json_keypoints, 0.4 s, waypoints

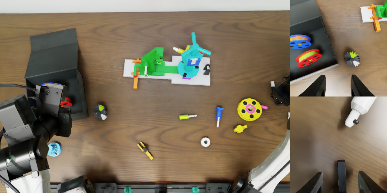R 336 -465 24, -12 -10 -99, -60 80 -1, 38. L 234 277 260, 65 -10 -75, -16 -99 -1, 27. Camera 42 40 915, 33 2 -94, 0 -100 -2
{"right": {"points": [351.0, -452.8, 142.5, 353.3, -487.9, 24.2, 318.9, -441.6, 23.9]}, "left": {"points": [156.3, 289.4, 350.9, 230.6, 254.4, 260.3, 238.1, 300.5, 260.7]}}

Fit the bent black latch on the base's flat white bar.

{"right": {"points": [349.2, -454.1, 130.3, 351.9, -488.9, 11.9, 316.7, -442.9, 11.8]}, "left": {"points": [155.4, 288.9, 352.8, 229.6, 253.8, 262.1, 237.1, 300.2, 262.5]}}
